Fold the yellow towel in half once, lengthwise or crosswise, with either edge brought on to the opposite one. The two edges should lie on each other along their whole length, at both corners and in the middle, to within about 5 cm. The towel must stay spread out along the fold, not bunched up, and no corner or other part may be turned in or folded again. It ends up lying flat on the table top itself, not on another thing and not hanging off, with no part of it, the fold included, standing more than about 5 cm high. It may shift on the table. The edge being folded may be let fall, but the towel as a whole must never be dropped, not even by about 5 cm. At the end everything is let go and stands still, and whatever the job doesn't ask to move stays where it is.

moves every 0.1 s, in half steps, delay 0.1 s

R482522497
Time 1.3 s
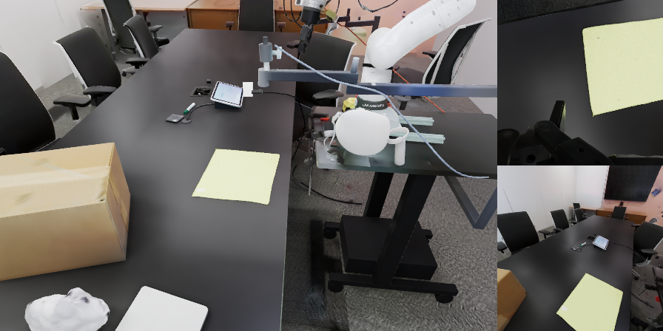C536 R553604591479596481472476407082e672522552

R467542492502498498500
R449564488503498496493
R438578482503496494493
R432584481503498493495
R447562488503500493500
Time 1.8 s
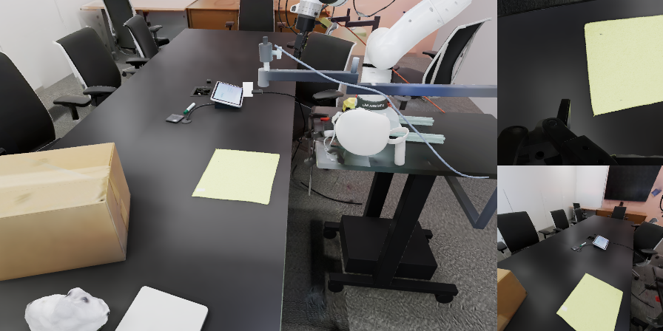C536 R547612590479596483474477406074e667518556

R447562488503500493500
R445562489503500494500
R437568488503500494500
R449554490
R447560490501500494492
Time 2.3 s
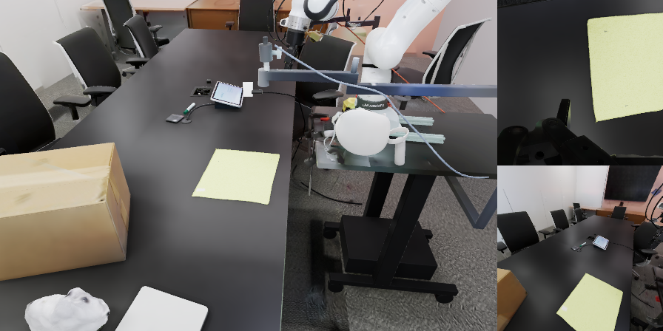C536 R539624588482597485475481405074e652510561

R441562491503500494491
R432570491503500494493
R444556493503498494500
R442562495503498493495
R440566494505498493495
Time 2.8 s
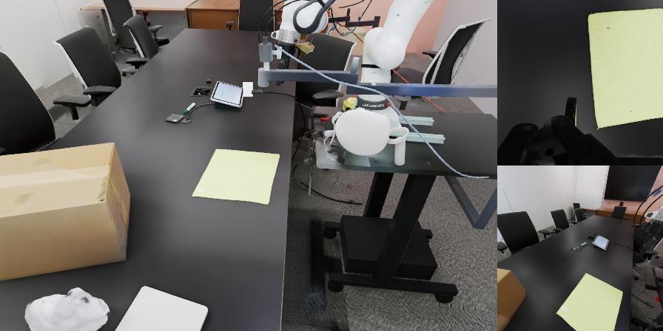C536 R531636586485598487474483405065e634506565

R432576493505496495500
R444560493503496494500
R444568495503496494495
R442570497505496495495
R436580496505494495500
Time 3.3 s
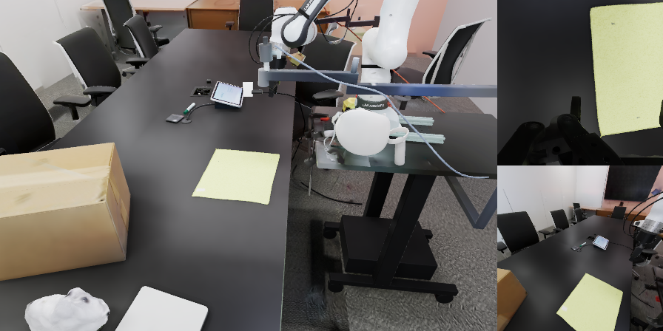C536 R524647584489599489474486405057e615506566

R446564496505494495500
R446570496505494495494
R442574495507494495494
R438582494507494495500
R448566496505496497500
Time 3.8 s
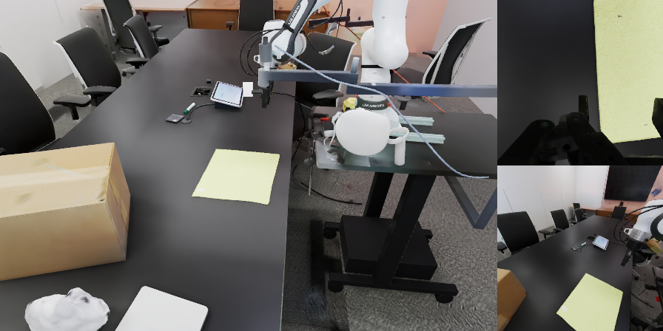C536 R516659582492599492475490404049e597510564

R448574496505496497494
R448578496505494497494
R444586495507494495500
R452568497505494497500
R452574497505496497500
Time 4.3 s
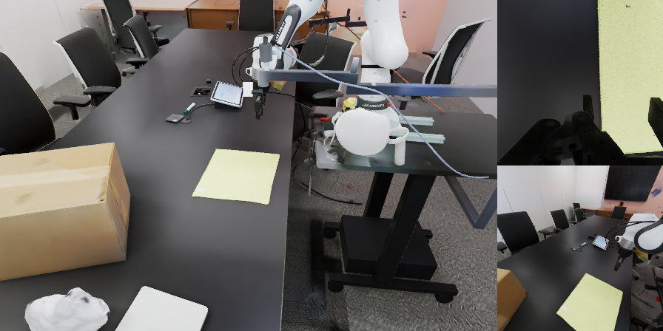C536 R510672581496600495477494403043e581518562

R452580495505496497500
R448588494507496495500
R456572496505496497500
R456578496505498497500
R458584496
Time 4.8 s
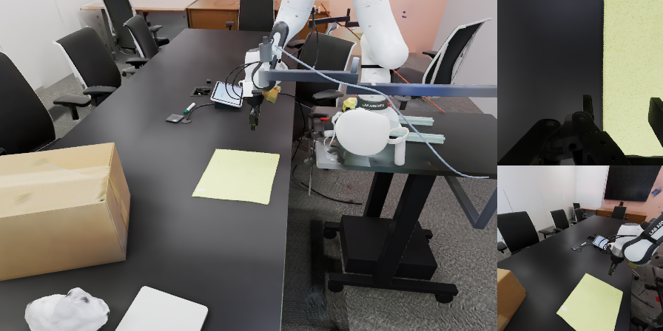C536 R505685580500600498480498402043e568528560

R458586494504500499500
R464574495
R468570498
R472560499
R474552499
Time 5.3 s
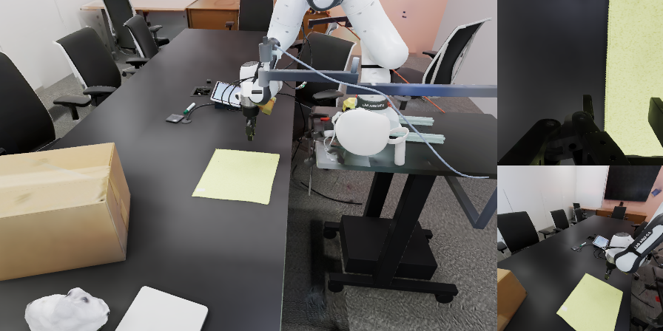C536 R501698579501600501483501402043e559538559

R478546500499506504500
R480538500497506504500
R482532501
R482526501
R482524501
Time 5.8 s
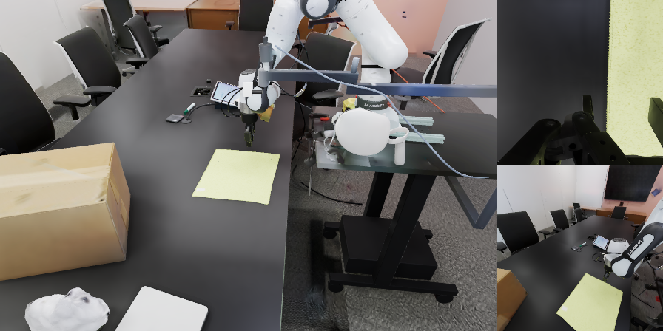C536 R500705579501600501482501402043e554544559

R482522499
R484524499
R484518499
R486512499
R485506501
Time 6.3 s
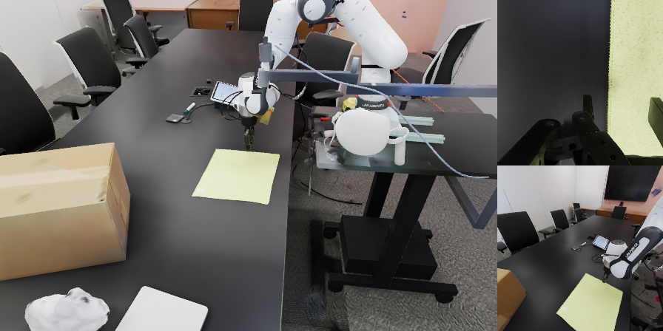C536 R499709579501600501481501402043e553547560

R486504499
R488502500
R488502500
R490502500
R494502501
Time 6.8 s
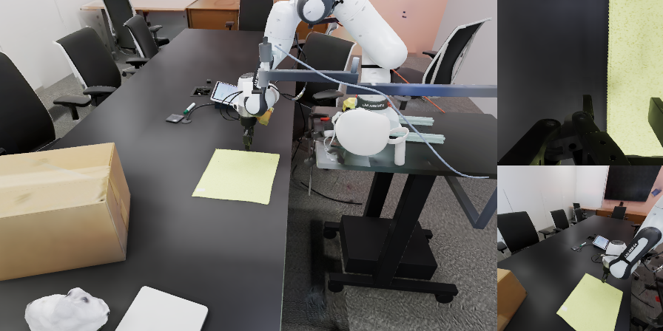C536 R498709579501600500480500402043e552548560

R496502501
hold
hold
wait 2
R502504500
R502510502
